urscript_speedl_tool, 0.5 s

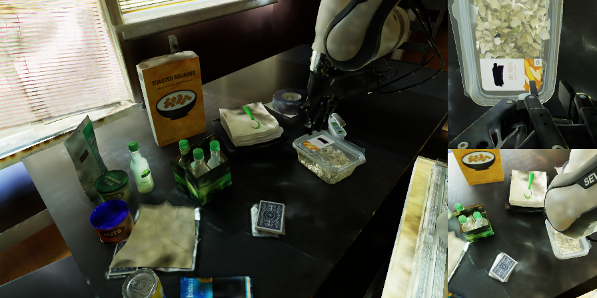R 231 409 626, -3 100 1, -86 -2 -51, 29. Camera 549, -3 60 80, 100 5 0

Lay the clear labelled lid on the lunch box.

speedl(in_tool([0.000, -0.001, 0.000, 0.00, 0.00, 0.00]), a=5)
rq_move(173)
